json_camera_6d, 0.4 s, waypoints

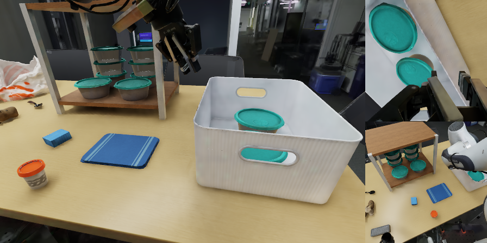R 21 -137 499, 45 78 44, -67 -3 74, 34. Camera 338, -2 -89 -46
{"arm": {"position": [0.021, -0.137, 0.499], "rotation": [-0.585, 0.628, -0.513, -0.674, -0.026, 0.738], "gripper": 0.034}}

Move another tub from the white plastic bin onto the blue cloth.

{"arm": {"position": [0.129, -0.106, 0.474], "rotation": [-0.882, 0.278, -0.381, -0.463, -0.362, 0.809], "gripper": 0.034}}
